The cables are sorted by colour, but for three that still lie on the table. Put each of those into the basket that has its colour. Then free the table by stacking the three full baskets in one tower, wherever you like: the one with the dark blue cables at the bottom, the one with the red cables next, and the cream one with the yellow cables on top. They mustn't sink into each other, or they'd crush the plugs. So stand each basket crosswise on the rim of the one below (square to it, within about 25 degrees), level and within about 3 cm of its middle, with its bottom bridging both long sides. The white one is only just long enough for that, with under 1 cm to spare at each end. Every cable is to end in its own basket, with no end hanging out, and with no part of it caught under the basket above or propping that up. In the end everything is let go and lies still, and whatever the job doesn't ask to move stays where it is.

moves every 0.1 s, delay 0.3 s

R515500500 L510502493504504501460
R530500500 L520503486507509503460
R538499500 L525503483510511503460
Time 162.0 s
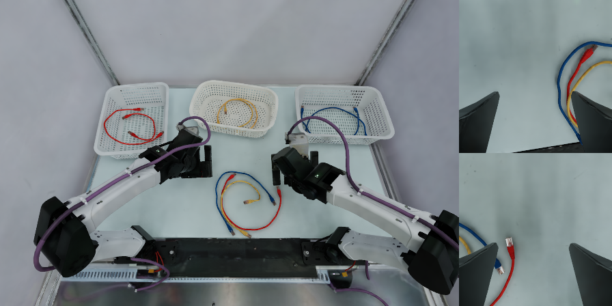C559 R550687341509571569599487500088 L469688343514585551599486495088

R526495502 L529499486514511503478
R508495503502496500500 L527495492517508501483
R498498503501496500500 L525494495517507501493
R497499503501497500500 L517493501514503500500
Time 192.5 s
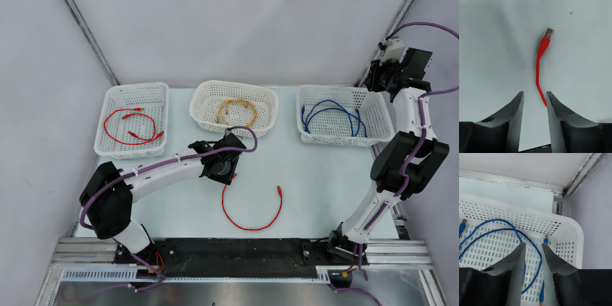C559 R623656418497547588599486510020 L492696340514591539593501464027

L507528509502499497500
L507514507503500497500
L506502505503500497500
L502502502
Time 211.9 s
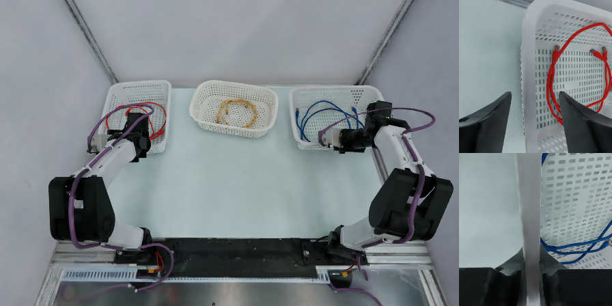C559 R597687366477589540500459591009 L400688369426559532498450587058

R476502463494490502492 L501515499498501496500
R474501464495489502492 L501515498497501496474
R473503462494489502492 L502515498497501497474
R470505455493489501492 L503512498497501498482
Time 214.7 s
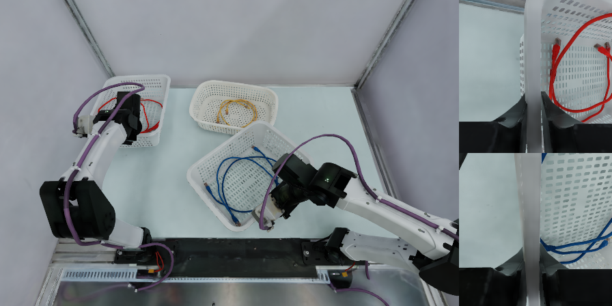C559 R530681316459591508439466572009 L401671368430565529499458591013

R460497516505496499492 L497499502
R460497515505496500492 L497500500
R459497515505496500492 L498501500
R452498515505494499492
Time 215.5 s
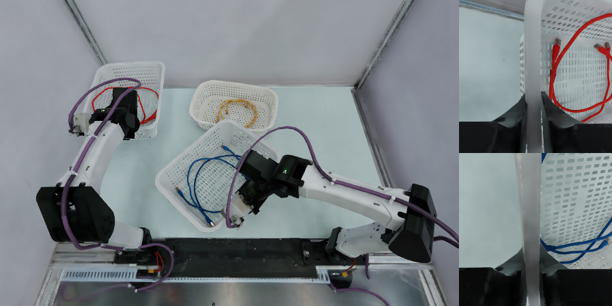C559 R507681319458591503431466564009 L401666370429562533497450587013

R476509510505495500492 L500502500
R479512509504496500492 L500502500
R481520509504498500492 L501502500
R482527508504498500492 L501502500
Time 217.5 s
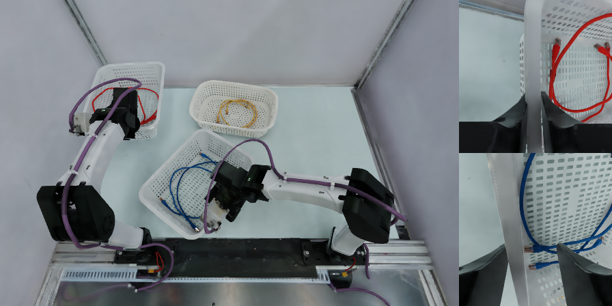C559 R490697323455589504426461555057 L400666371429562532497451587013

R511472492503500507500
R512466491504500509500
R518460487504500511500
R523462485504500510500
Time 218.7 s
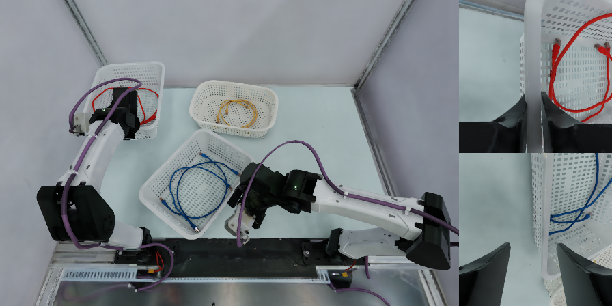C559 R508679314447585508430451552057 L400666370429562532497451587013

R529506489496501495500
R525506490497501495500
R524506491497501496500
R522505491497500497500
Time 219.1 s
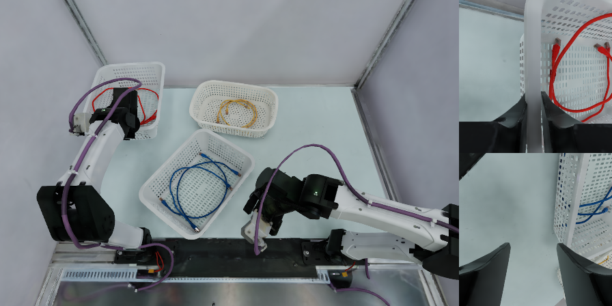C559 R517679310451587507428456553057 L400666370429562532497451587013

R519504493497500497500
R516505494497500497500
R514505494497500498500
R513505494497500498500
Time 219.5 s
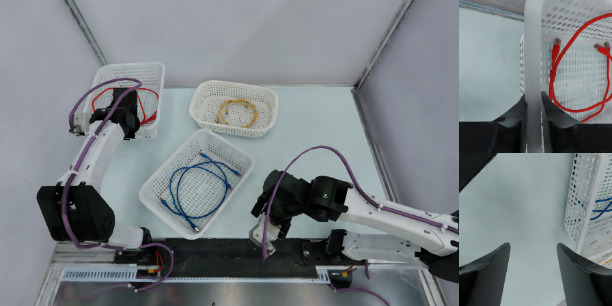C559 R523679308454589505426459554057 L400666370429562532497451587013

R513504493
R511504494
R508505495
R506505496
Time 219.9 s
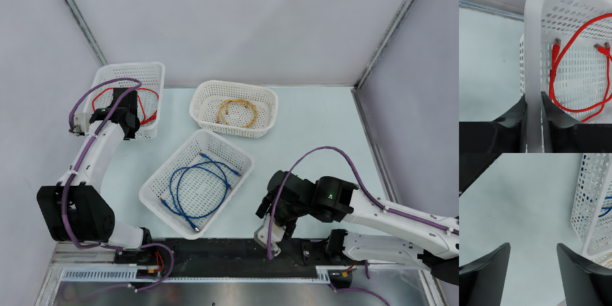C559 R527679307457590505426461554057 L400666370429562532497451587013

R504505497
R503504497
R503504497
R502504497
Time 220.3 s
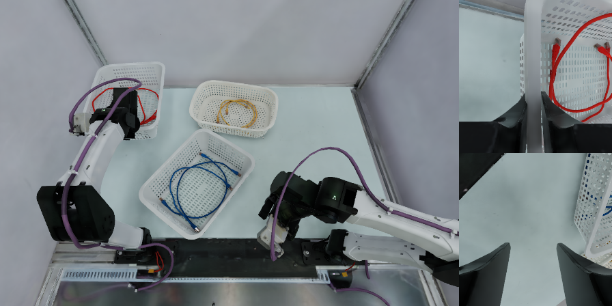C559 R528679306457590505425462554057 L400666370429562532497451587013

R502503497
R500502497
R499501498
hold
hold
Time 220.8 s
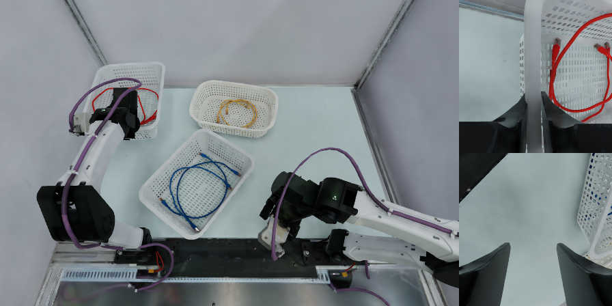C559 R529680306458590504425463555057 L400666370429562532497451587013

hold
hold
hold
R501500512499508503500 L504487499500504500490
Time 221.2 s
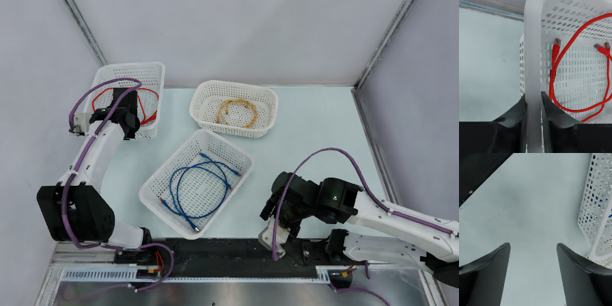C559 R529681305457590503425463555057 L400666370429562532497451587013

R502500523497515507500 L508475499500507500490
R502499533495521510500 L511473500501515500490
R499497535495523513500 L514477499501522499490
R495496535495523514500 L518485497501528498490
R494497534495523514500 L520490499501531498490
R494498535494524514500 L521496501501532498490
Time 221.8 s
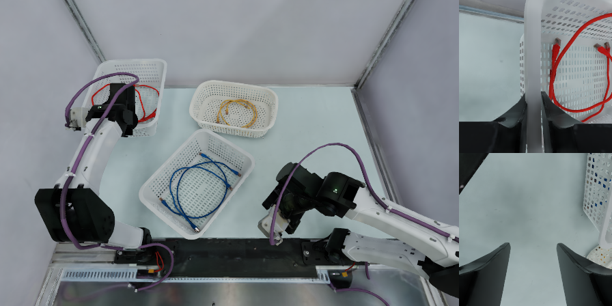C559 R532682312455589507436462567057 L401661371430561536503452587013

R494498536494524515500 L523499503500533498490
R494497537494525515500 L525500505501534498490
R494497538494525515500 L527498505502534498490
R493496539495525515500 L528497505503535497490
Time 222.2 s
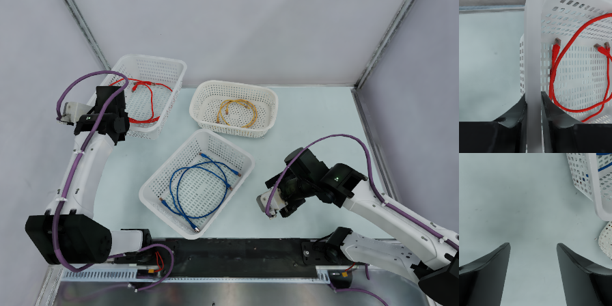C559 R534682323448584515459460582057 L405656369442562553524452584013

R494496540495525516500 L529496505504535497490
R494495541496526516500 L530496505504536497490
R495495541496526516500 L531496505504536497490
R495495541496526516500 L532496504504537496490
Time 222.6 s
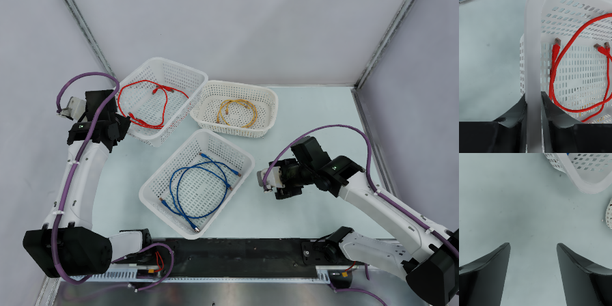C559 R535682333444580523486463592057 L410656369459564565546453576013

R496494542496526516500 L533496503504537496490
R496493543496527516500 L534494503505538496490
R496492545496527516500 L535493503505538495490
R496489546497527516500 L535492503506539495490
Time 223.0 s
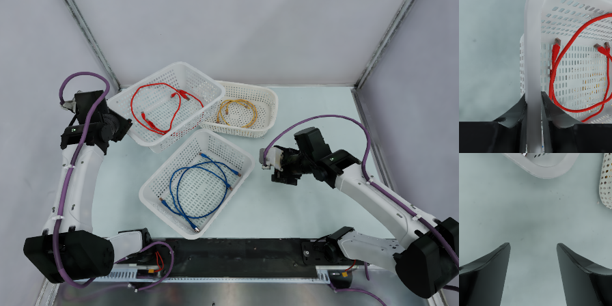C559 R536683344443575534513468594057 L414655369478566572564454562013

R497486549499528515500 L535491502505539494490
R497481553500529515500 L536491501505539494490
R498478556502530515500 L537490499504539494490
R500478557502531515500 L538492496503540493490
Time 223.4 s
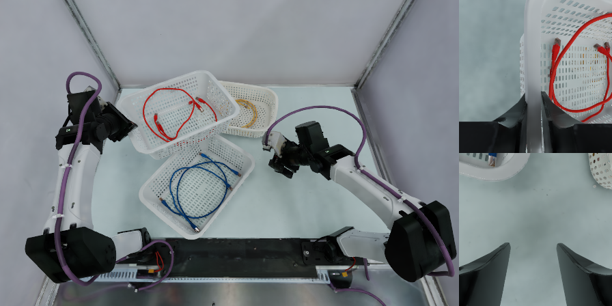C559 R538687352444573540539480590057 L419655369499566575578453542013

R502479556502531514500 L538493494502540493490
R502480556501531514500 L537495491502540492490
R502480556502531514500 L537496489501539492490
R503480556502531514500 L537496487501539491490
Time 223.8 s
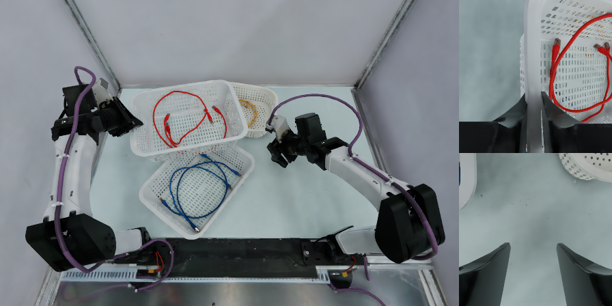C559 R538688363449570550562491578057 L425654370521565573587453517013

R504480555502532513500 L537496486500539490490
R504480556502532513500 L536498484499539489490
R505480556502532513500 L537499482498539488490
R506481556501532513500 L536501480497539488490
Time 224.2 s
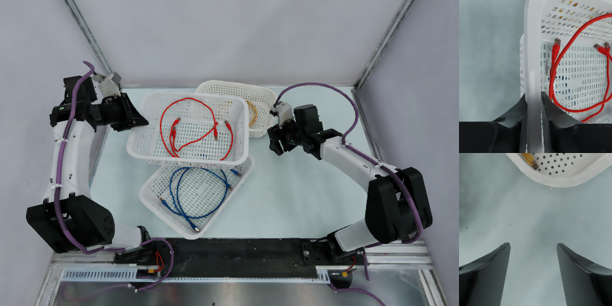C559 R540688376457569559583503556057 L430653372542566563589455488013

R507482555501532513500 L535501478497539487490
R506482552501531512500 L537513476497532486490
R506484545501529511500 L538524475496524485490
R506486538501525510500 L537528474495517484490
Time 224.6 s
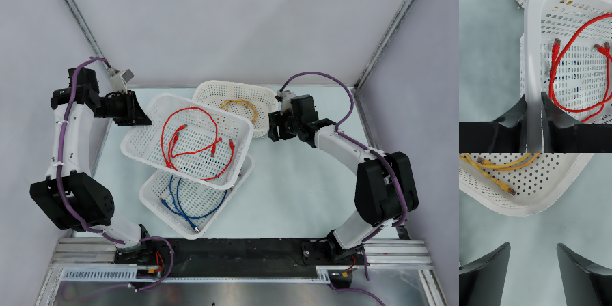C559 R540688386466568564592513536057 L432655373555568549584457466013

R508488536500525509500 L532519478495512484490
R509489535500524508500 L527504483498508485490
R509489535500523507500 L523496485498506486490
R507490527501518505500 L522496483497506486490
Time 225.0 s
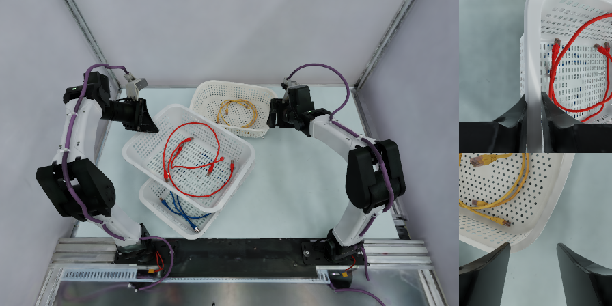C559 R541687397475567570596524512057 L437665370564569535575455452013

R507490523501516504500 L521495481496505486490
R507490521501515504500 L521495480495505486490
R506489522502514503500 L520495481495505487490
R507490522502514503500 L517493485496504489490
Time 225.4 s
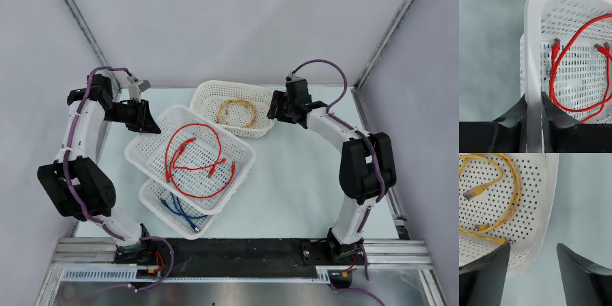C559 R542687403481569570595530496057 L438665371565567536574456449013

R507490521502513502500 L515492489497503490490
R507491521502513502500 L512491493499502492490
R507490521502512502500 L510491495500502493490
R507490517503510501500 L506492498501501495490
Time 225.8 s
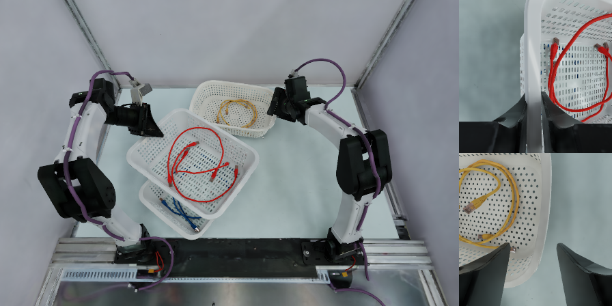C559 R542687406484569570594532489057 L440666368569565533571451450013

R506490514503509500500 L503495501501500497490
R506490512504507499500 L501498502
R505490512504506499500 L499500502
R504489513504506499500 L498501502
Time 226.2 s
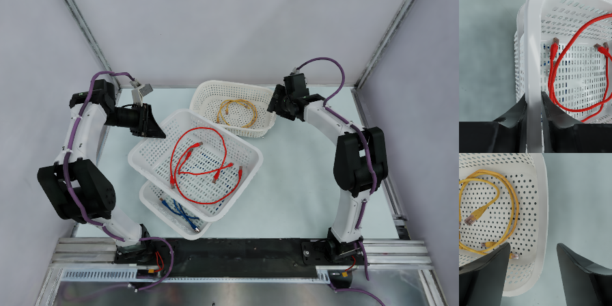C559 R543687408487570570592534482057 L443664366573561531566446449013

R504489513504506499500 L498501502
R503490511504505499500 L498501502
R502494506503503500500 L498501502
R501498503 L498501502
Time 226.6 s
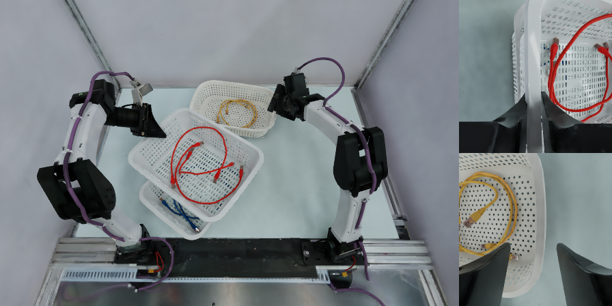C559 R543686409489570570592534480057 L443663366574560531566445448013

hold
R499499501
R499499501
R498499501
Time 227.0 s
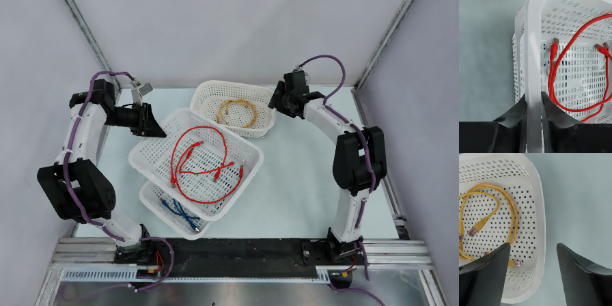C559 R544685411492569572591534478057 L443663366574560531566446448013

R498499501
hold
hold
hold
hold
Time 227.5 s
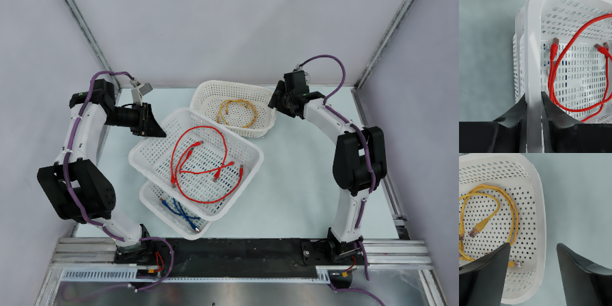C559 R544684411492568573591534478057 L443663366574560531566446448013

R499502499
R499502498
R496517498 L499502497500501501490
R493531497 L498502494
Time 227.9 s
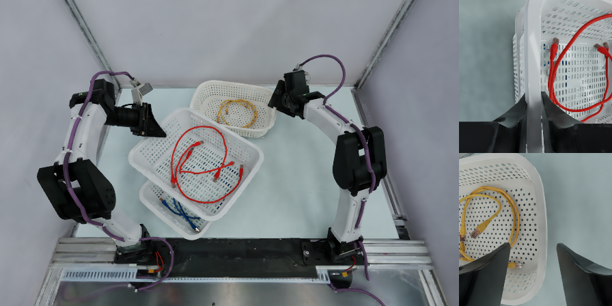C559 R544684412492567573591535478057 L443663366574560531566446448013

R491538497 L498502493501502502490
R489545499 L498503493501502502490
R484544502 L497503493502502502490
R487532503 L497503494502501502490
R492519503 L497504496
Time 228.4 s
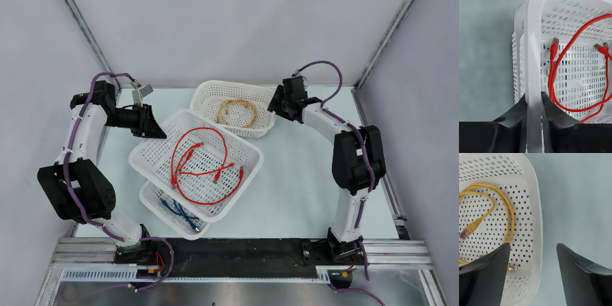C559 R544691411492568573591535478057 L443664366574560530566445449013

R498506503 L496504499502501502490
R501500502502501499475 L496505501503501502490
R502501500500501499475 L496507501503501502490
R502502499500501498460 L496506501
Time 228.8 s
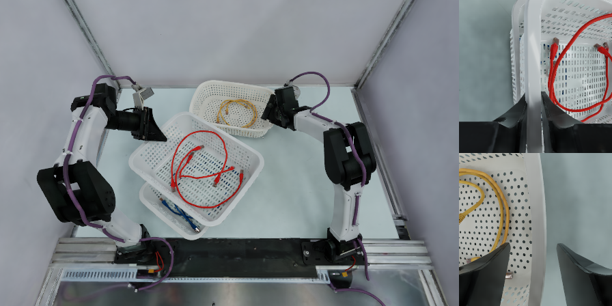C559 R539701411490569572591535479057 L443665364574561529566445448013

R502503498499501499467 L496503501502500502490
R501503498499501499475 L496499502503500502490
R501503498499500499489 L496499502503500502490
R501502498499500499489 L496499501502500502490
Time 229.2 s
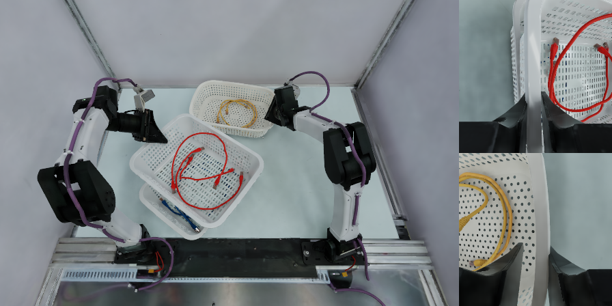C559 R539700412491568573591535479019 L444667363574561529565445448013

R501502499499500499489 L496500501
R501490499 L496500501
R501481499 L496500501
R501476499 L497500501
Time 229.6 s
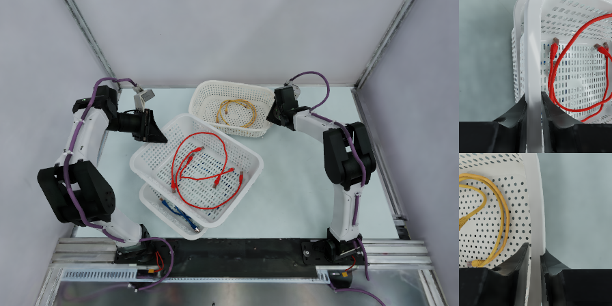C559 R539700412491568573591535479012 L443667364574561529566446448013

R501470499 L498500501
R500466499
R500464500
R499462501
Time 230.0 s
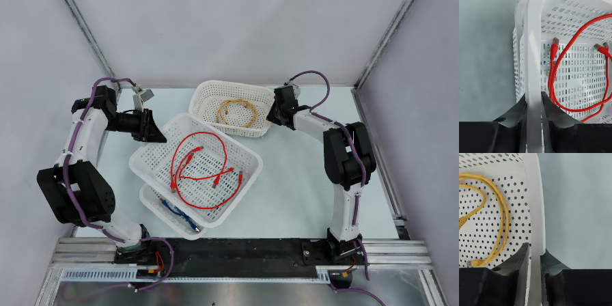C559 R540700412492569572591534478012 L443667364574561530566446447013

R499461501503499501490
R498460502504499501490
R498458502505499502490
R497456502505499502490
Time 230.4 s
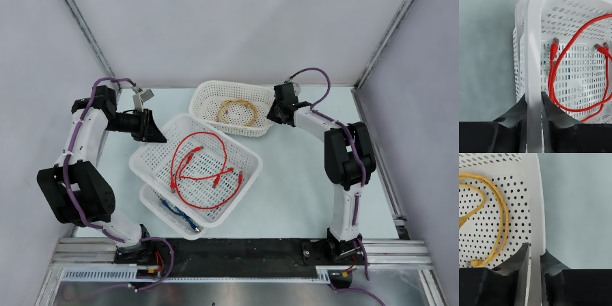C559 R540698411493571570592532477012 L443667364574561530566446447013

R498455503505499502490
R497456504506499502490
R497458504507499502490
R496459505507499503490
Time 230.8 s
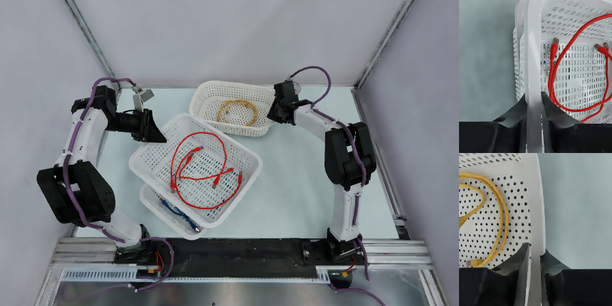C559 R540697411494572569592531476012 L443667364573561530566447447013

R496459505507499503490
R496459505507499503490
R496460505507499503490
R496462506508499503490
R494466508508499504490
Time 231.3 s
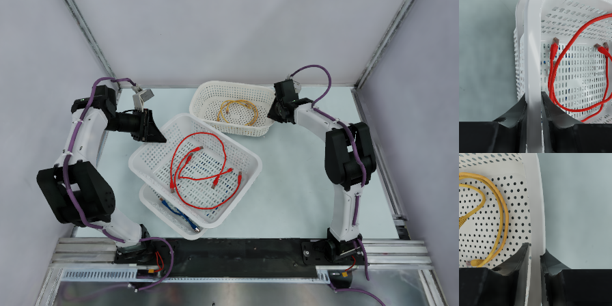C559 R540696410494573568592530475012 L443667364573561530566447447013

R494476509507499504490
R495489507504499503490
R496501504
R497506502
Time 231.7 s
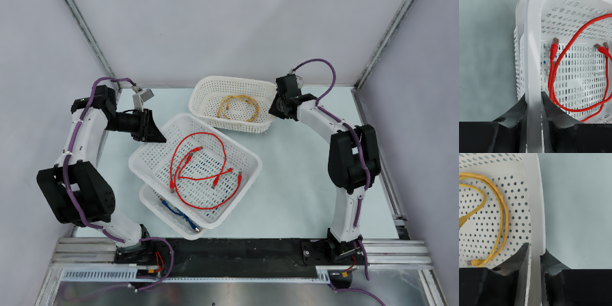C559 R541688410494570571592531477012 L443667364573561530566447447013

R497506502
R497506502
R497506502
R498506501
R499508500
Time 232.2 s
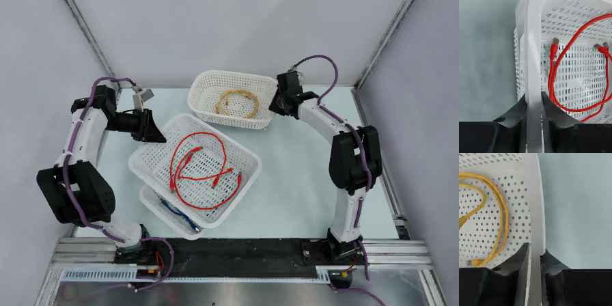C559 R540685411493568573592533478012 L442667364573561530566447447013

R500508499
R501509499
R501509499
R500509498
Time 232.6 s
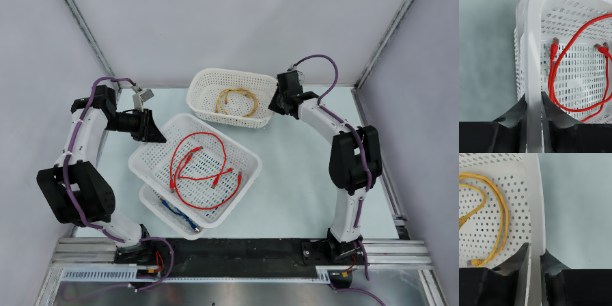C559 R540684412492567574591534479012 L442667364573561530566447447013

R501493495 L500501500500500500540
R502477493 L500501500500500500540
R504468491 L500501500501500500540
R504447489 L492484507506501500509
R505429486 L484468514512501500505
